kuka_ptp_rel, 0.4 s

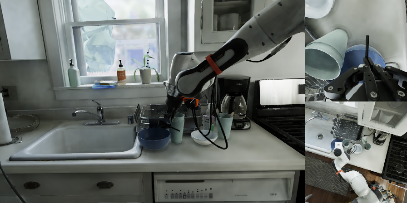R joints 8 37 8 -88 -14 143 -11, 760 191 129, 32 3 -95, -55 82 -16, 5. Camera 55 666 439, 85 -47 -22, -49 -87 -4

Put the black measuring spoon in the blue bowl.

PTP_REL {A1 2.62, A2 10.15, A3 -1.36, A4 17.36, A5 0.06, A6 -5.74, A7 2.05}
GRIP(0.0)
